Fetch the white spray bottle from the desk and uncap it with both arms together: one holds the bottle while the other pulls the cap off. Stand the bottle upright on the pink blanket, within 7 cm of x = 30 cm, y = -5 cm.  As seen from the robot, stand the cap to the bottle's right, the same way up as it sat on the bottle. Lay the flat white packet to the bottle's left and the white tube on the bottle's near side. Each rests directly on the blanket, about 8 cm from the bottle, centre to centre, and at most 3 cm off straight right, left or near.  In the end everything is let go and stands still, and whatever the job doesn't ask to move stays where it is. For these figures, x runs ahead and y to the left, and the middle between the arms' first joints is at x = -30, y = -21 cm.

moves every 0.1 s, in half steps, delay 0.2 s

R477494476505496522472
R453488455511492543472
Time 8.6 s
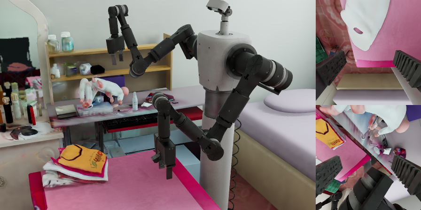C520 R441621765508600501537496593080e475622742 L508689570503600501467500595080e559676599

R450486440512488550488 L503502497
R447486433513486554500
R450490430513486554500e532566503
R454494430511486552500e494586556
R453498443515488552500
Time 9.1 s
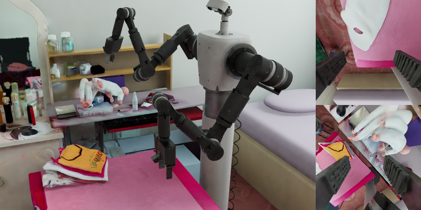C520 R427618749461592510529502596053e481630742 L508689570504600501467500595080e559676599

R453500445517488555500e399552687
R461508455520486556500e411514683
R476516441519482555500
R511540451516482540500
R548560457510482521500
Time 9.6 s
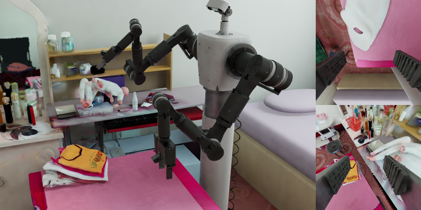C520 R417621731421560512516502599053e466639774 L508689570504600501467500595080e559676599

R559558493508490512500
R571564512503494503500e449356556
R565554531505502503500
R562552542507506506500
R564558545505508507500e492396472
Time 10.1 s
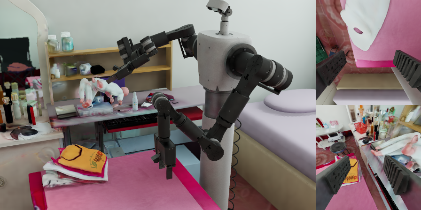C520 R433638728416553508510501599053e454618794 L508689570504600501467500595080e559676599

R561556550505512507500
R560556552503514507500
R564560555503514505500e511486443
R561560556505514505500e512516447
R560562560505514505500
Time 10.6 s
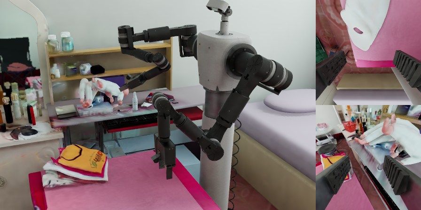C520 R449655743415549521524500597053e452602787 L508689570504600501467500595080e559676599

R562566565503516503500
R562566565503518503500
R560564564503520503500
R556562563503520503500
R543548548502514500500e523590526
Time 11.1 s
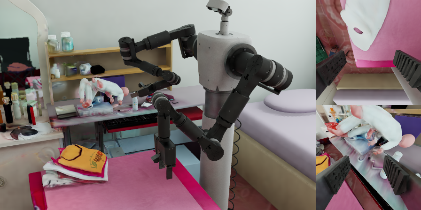C520 R465670761417542537541501591053e456617780 L508689570504600501467500595080e559676599

R532536534500508498500e519570527
R518520520
R505506503
hold
hold
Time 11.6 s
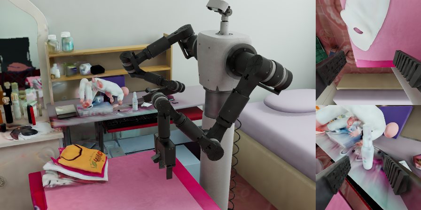C520 R473680771421540546550500586053e460634785 L508689570504600501467500595080e559676599

hold
R484512509
R465522521
R457524529
R455524529
R464516523e492498545
R476510517e496504536
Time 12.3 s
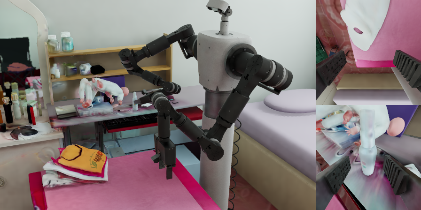C520 R466684775421541545550500587053e458632790 L508689570504600501467500595080e559676599

R490508510500502500467
R497502503502500500467
R500500500500500500484
R500498498500500500492
R500500498500500498492
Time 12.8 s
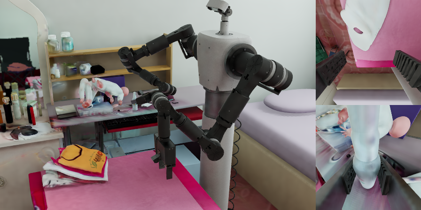C520 R461686777420540546550500586029e457630796 L508689570504600501467500595080e559676599

R500500498500500498492
R498482498
R497466493
R491464477
R483468466
R486478470
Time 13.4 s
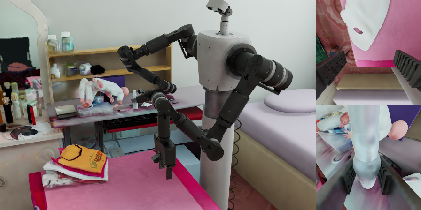C520 R461682776421540546550499586029e456629796 L508689570504600501467500595080e559676599

R490486479
R496492491
R499496496
R500500500
hold
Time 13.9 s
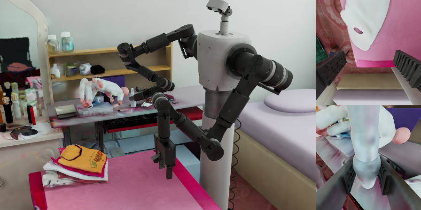C520 R459678771421540546550499586029e455624791 L508689570504600501467500595080e559676599

hold
R492500470500494500490
R485502439500486500490
R480500414498480502490
R475500398498478502490
R477504392500476500490 L489502514500496502462
R477506390500474500490 L477506530500490502462
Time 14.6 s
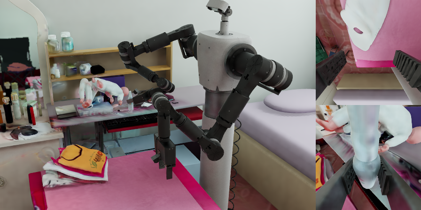C520 R455679757417541537540500591029e456621785 L508689570504600501467500595080e559676600

R481510389500474502490 L467510546500486502479
R485514392500474502490 L461512557497484503495
R489520391500472500490e516512465 L459514565497484503500
R491524394500472500490e516522473 L459516565499484504500e495502532
R496534399500474500490 L457516566499484504500e497502522
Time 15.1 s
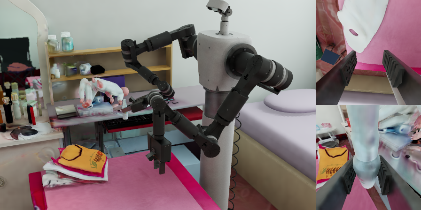C520 R448681724409540512513500599029e459617770 L499692581501600498453502588043e557676608

R498536397500472500490 L458514560497484503500
R502540398500470500490e518534482 L458514562497484503500
R503542400500470500490e519546490 L457514566499482504500
R508552406498472498490 L457514566499482504500e494496511
R512554406500470500490 L459514567500484502500e492496498
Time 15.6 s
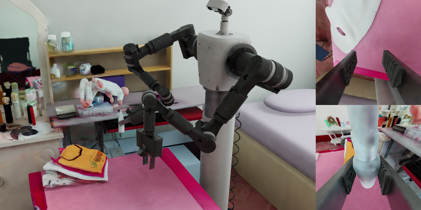C520 R447690698409540488487500599029e463622764 L488695596497600496440502580043e555676617

R514556409502470502490e522550493 L461516555496486501500
R518560410500470500490e524562501 L458516560497484503500
R520570416501470496490 L459518565499486504500e487490512
R522568419500470498490 L461520565498488502500e486490497
R522566419500470500490e531558499 L461522555496492501500
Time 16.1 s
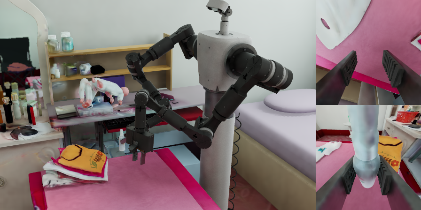C520 R450706672417540462459500591029e469634761 L477700613495600494427500568043e552674623

R524568417502470500490e536566504 L461524557498494502500
R525574424500472498490 L462526559500494502500e481484502
R521572423500472500490 L464530560e479482491
R523564423500472500490e544548485 L471524539498500500500
R522558429500474498490e547550490 L479518530
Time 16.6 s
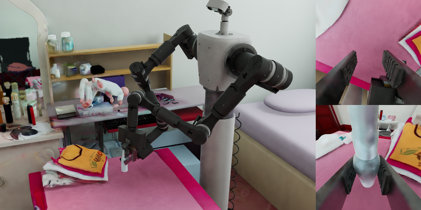C520 R456725646433540437431499573029e478647759 L465708631493599492422500562043e548670625

R513546460500486498490 L487512524e486488479
R507526477500492500490 L492508517e485490464
R507512485 L495502497
R501504496e505510505 L497500495
R500500500e503510507
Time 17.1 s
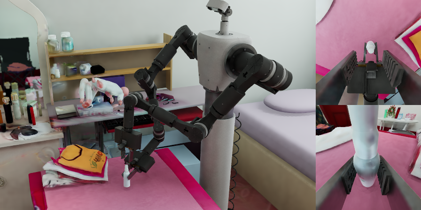C520 R460735635443540428421500562029e486653755 L462711637493599492421500562043e545667623

hold
hold
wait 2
L497524497
L495548495500498500500
L499556496
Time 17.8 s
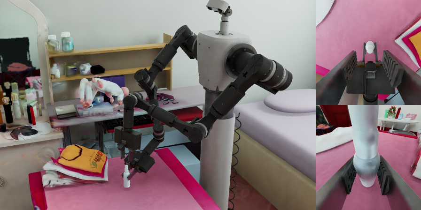C520 R460734634444540428421500561029e487654755 L461711636493599492422500562043e545667621

L500556498e501502459
L502544498e497498450
L501532486
L501516494498500500466
L502502498500500500466
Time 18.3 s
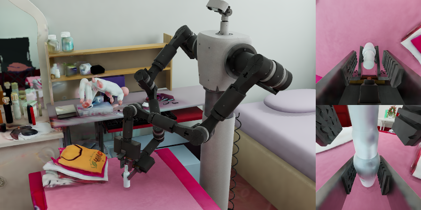C520 R460734634444540428421500561029e487654756 L460725636493599492421500561043e545668615

L500500500500500500483e491490467
L500500500500500500491e488486461
L498498491496502501491
L499498496498500500491
L502492502
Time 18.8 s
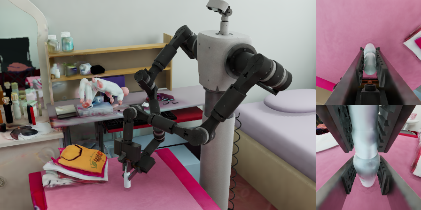C520 R460734634444540428421500561029e487655756 L460725636493599491421500561019e544667610

L500486502e487484464
L500482500e486480462
L500480492
L498474498
L500468500
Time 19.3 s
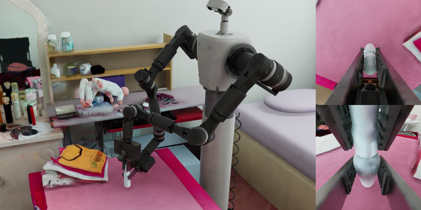C520 R460734634444540427421500561029e487654755 L461722635494599491421501561019e543665607

L500468500
L498472500e489482477
L500486500e491486477
L499496494
hold
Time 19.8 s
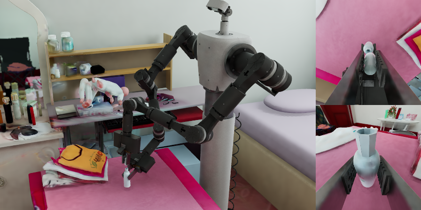C520 R460734634444540427421500561029e487654756 L460715636493599492421500561019e541662606

hold
hold
hold
hold
hold
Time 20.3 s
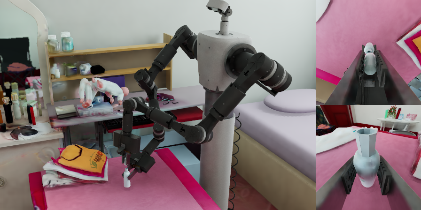C520 R460734634444540427421500561029e487655755 L461715635494599491421500561019e540662605

hold
R500514500
R500526500
R502524500
R504520499e521526509
R502514500e520528513
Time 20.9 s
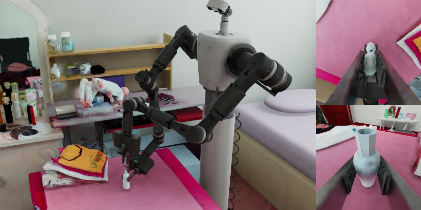C520 R459738635443540428421500562029e489657755 L461715635494599491421500561019e540661604

R501516506
R500508502500502498526
R500502500500500500526
R500498500500500500512e504510509
Re505510507
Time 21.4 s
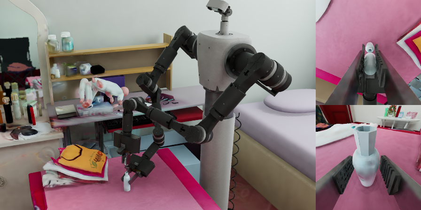C520 R460740635444540428421500561054e492660756 L461715635494599491421500561019e540661604

hold
hold
hold
hold
R518488520 L500500502500516500490
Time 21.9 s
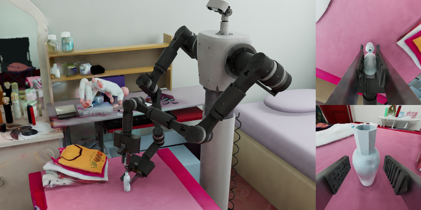C520 R460741635444540428421500562054e492661758 L461715635494599491421500561019e540661604

R534476542 L497500503500530500490
R538464568506490499500 L498500502500540500490
R536456586511482496500e420478605 L498500500500550500490
R516446596518474494500e400442609 L497498497500552502490
R504446601523468491500 L495498497500550502490
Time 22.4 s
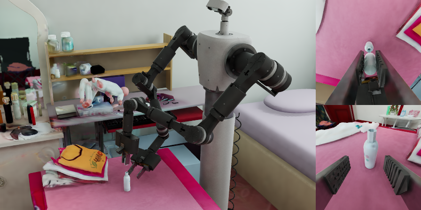C520 R471734647450545426417499556054e480656771 L460715637492599494444500583019e540660601

R497438600524470493500 L497500497498550500490e504502493
R498438600526472495500 L496500499498550500490e504504501
R502436595524476495500 L498502508502550500490
R506436593524480493500e449358538 L497500503500550500490
R510436592526482493460e464360531 L496500501498550500490
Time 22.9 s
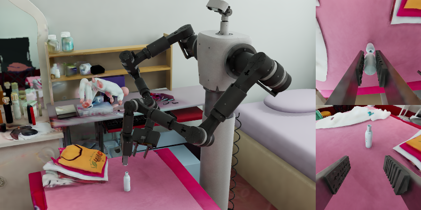C520 R475722671474565428406498533054e459631788 L459715637489599498487500599019e540659597

R510438592526486493460 L493502505500550500490e499502506
R515438591526488495473 L494504511500550500490e500506516
R517438592528490496491 L497510524502550498490
R521440589528492496500 L491514539500550500490
R523442589527494498500e518382504 L488520546498550502490
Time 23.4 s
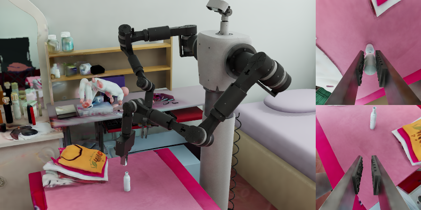C520 R482707700491585448402501518012e452591794 L458717639491599504541500591019e539658597

R527442590529498496500e523394509 L487542561500550500490e489502559
R528442588528500496500 L485564566500546500490e491508576
R528444588527500498500 L496588556502528498490
R532446589529504496500 L500602529500512498490
R524452593531506497500 L504596511
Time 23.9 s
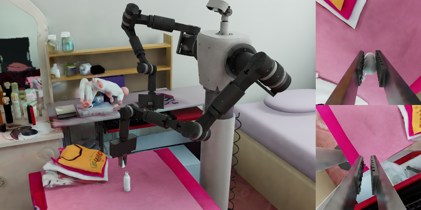C520 R491692726497596473401502517011e457563796 L454731654492599508575501566019e537657607

R517458598531504497500 L505584503e509514541
R506468602532506495500e508478547 L503558503e507512534
R495476605534508493500e500494555 L507536508
R485486605533510491500 L502518502
R473494603532510493500 L502512502
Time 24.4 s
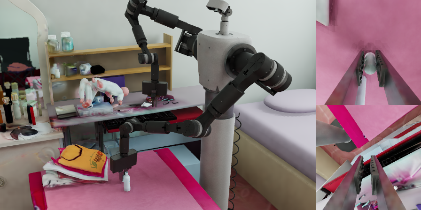C520 R495682754502600506402500522011e461551803 L454750654493599507576501565019e537659616

R465504603532510493500 L502506502500500500524
R461510602531510490500e486534554 L502500502500500500524
R457514601531510490500e484544556 L500500500500500500512
R460518598529512490500 L500500500
R473530578518508494500 L500476500
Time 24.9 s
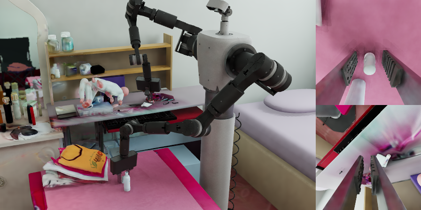C520 R485683783511593536405499530011e459555814 L454751654493600507576501565042e537659616

R485542560509504498500 L500450500
R494532538 L509434504502506500500
R500520518e494524517 L520428500502512502500
R501508506e497516512 L544430495503522503500
R504502501 L565432494503532503500
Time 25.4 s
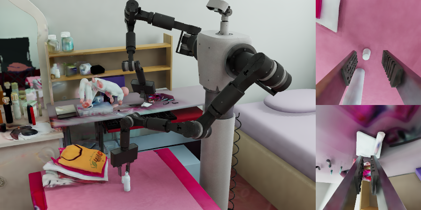C520 R481690797515588545406499534011e457562820 L457737656493599508579500561042e540662611

L570444470503536503528e549542443
L570452452503538503528e553540444
L566472435504536501512
L556484420504536501500
L551492407502532500500
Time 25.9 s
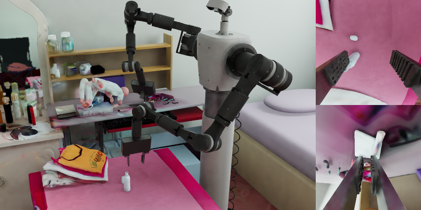C520 R481690798515588545406499534011e457563821 L475723648495599514595500530070e550669595

L550496403500532500500e552512434
L550498404500530500500e552512440
L548498414502528498500
L536498430500522500500
Re500492490 L523500450500514500500
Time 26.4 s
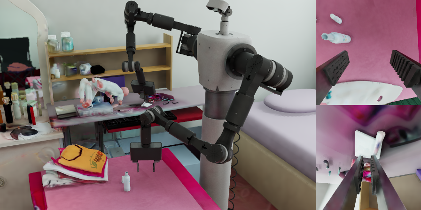C520 R481690797515588544406499534011e457563821 L488721625501598517600500497070e561671577

Re500492490 L511500476500506500500
L502500490
hold
hold
hold
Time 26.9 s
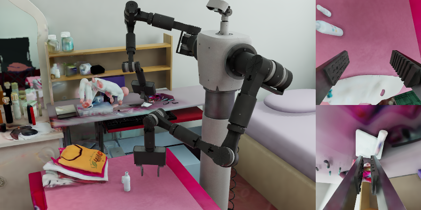C520 R482691798516588544406500534011e457563820 L491721618501599517600500492070e565670570

hold
R505518507
R510536512
R510532510
R505522505
R502510500
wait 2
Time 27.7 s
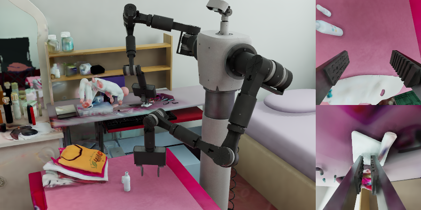C520 R482697799515588544406499534011e455566819 L491721618501599517600500492070e565670570

hold
R500504502500502498500
R500506502
hold
hold
hold
